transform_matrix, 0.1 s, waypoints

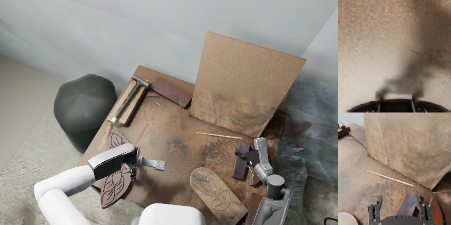R 462 -328 193, 79 21 -58, 25 -97 0, 70. L 373 190 23, 0 0 -100, -100 7 0, 70. Camera 27 33 1292, 48 0 -88, 5 -100 2
right matrix: 0.564 0.254 0.786 0.462 0.146 -0.967 0.207 -0.328 0.813 -0.002 -0.583 0.193; gripper: 0.070
left matrix: -0.073 -0.997 0.004 0.373 -0.997 0.073 0.000 0.190 -0.001 -0.004 -1.000 0.023; gripper: 0.070

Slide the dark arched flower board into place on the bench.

left matrix: -0.086 -0.996 0.007 0.372 -0.996 0.086 0.001 0.184 -0.002 -0.007 -1.000 0.057
